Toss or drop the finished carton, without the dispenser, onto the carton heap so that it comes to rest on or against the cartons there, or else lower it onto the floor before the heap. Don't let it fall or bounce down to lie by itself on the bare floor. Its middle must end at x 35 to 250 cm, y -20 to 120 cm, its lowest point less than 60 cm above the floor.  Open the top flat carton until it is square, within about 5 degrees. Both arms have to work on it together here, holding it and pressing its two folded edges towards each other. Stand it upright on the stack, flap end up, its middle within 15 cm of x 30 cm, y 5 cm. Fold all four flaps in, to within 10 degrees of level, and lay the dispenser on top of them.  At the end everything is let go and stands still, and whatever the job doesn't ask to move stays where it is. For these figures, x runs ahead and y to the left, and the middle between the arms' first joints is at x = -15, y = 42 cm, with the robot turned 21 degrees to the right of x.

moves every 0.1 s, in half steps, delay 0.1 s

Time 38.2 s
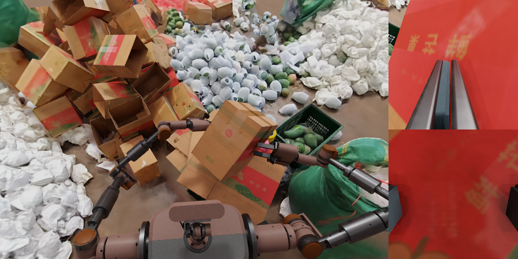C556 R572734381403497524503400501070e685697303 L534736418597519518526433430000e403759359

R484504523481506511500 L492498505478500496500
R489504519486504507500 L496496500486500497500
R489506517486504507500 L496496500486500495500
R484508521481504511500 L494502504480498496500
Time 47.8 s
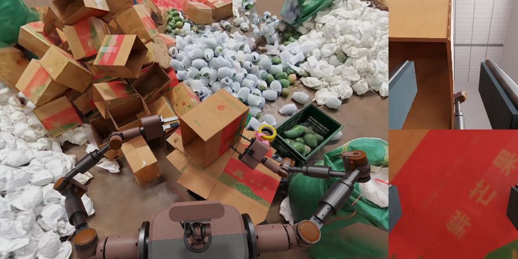C556 R552752405418472551556439556070e671719344 L479725414595500533500400500040e348752340

L524500498e521516512
L526500500
L526500502
L526500504500500500494
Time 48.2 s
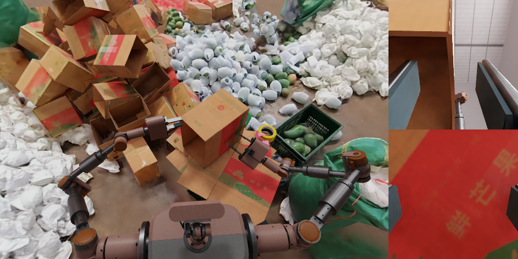C556 R552752405418472551556439556070e671719344 L484725414595500533500400501036e352753343

L525500506502500500495e527518514
L524500504502500500495e531526512
L524498504
L525498506
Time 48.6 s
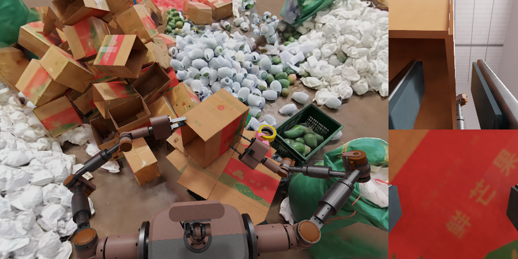C556 R552752405418472551556439556070e671719344 L489725415594500533500400500030e356755345

L523500506
L514500503e527522506
L506500502500502500484e520524502
L502500500500500500484
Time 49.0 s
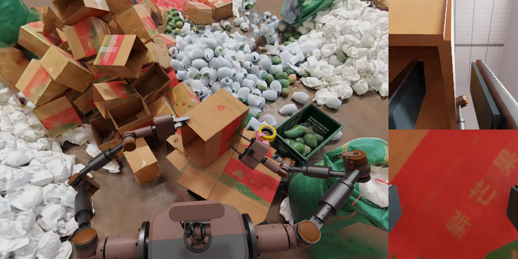C556 R552752405418472551556439556070e671719344 L493726416595500533500400499024e360756347

L500500500498500500494
hold
hold
hold
